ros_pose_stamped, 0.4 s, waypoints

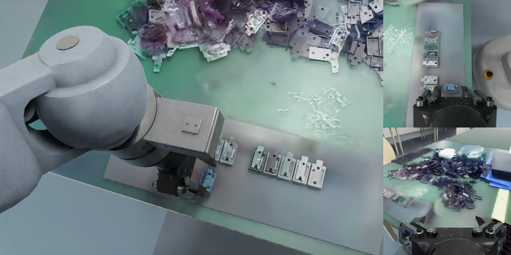R 300 -345 162, 79 19 -58, 23 -97 0, 103. L 432 14 22, -7 -29 -95, -97 24 0, 37. Camera 309 -17 697, 27 8 -96, 3 -100 -7
right_pose: {position: {x: 0.3004, y: -0.3451, z: 0.1620}, orientation: {x: -0.883, y: -0.104, z: -0.455, w: 0.052}}
right_gripper: {position: 0.1032}
left_pose: {position: {x: 0.4316, y: 0.0139, z: 0.0223}, orientation: {x: 0.609, y: -0.779, z: 0.093, w: 0.119}}
left_gripper: {position: 0.0368}

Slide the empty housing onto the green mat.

left_pose: {position: {x: 0.4703, y: 0.1550, z: 0.0218}, orientation: {x: 0.605, y: -0.781, z: 0.096, w: 0.122}}
left_gripper: {position: 0.0319}
